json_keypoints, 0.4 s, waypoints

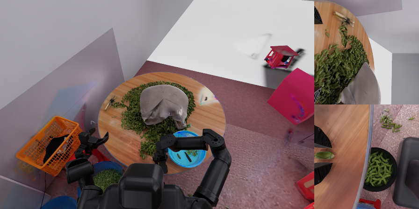R 326 -67 15, 0 1 -100, -17 98 1, 25. L 475 332 228, 93 -25 -25, -26 -96 -1, 94. Camera -78 -67 1147, 65 2 -76, 2 -100 -1
{"right": {"points": [326.5, -67.9, 134.7, 330.4, -89.7, 14.6, 322.5, -44.9, 14.9]}, "left": {"points": [362.9, 362.5, 258.8, 459.9, 277.0, 227.7, 490.0, 387.4, 228.9]}}

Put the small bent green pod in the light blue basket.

{"right": {"points": [327.3, -68.1, 134.2, 330.3, -85.3, 14.2, 324.1, -49.7, 14.3]}}
